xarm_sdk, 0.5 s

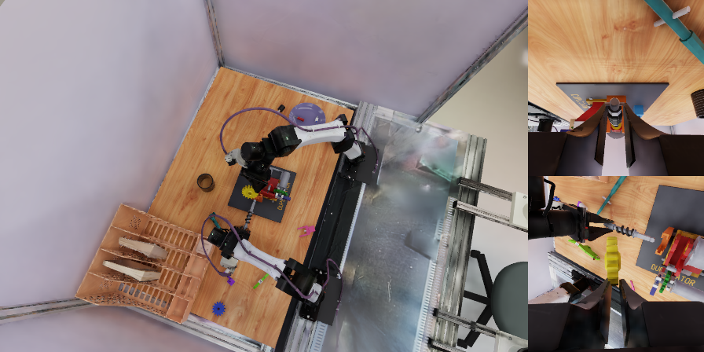R 339 35 272, 28 55 -79, 20 -84 -51, 12. L 346 172 87, 0 -25 -97, 100 1 -1, 16. Camera 214 303 1349, 10 -28 -95, -94 -34 0
right.set_servo_cartesian([339.2, 34.7, 271.6, -146.9, -19.8, 0.7])
right.set_gripper_position(119)
left.set_servo_cartesian([346.5, 171.7, 86.9, -179.6, 14.8, 90.8])
left.set_gripper_position(160)

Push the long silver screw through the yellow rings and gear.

right.set_servo_cartesian([337.7, 6.6, 218.4, -163.7, -15.5, -0.3])
right.set_gripper_position(0)
left.set_servo_cartesian([346.5, 171.6, 86.9, -179.6, 14.8, 90.8])
left.set_gripper_position(0)
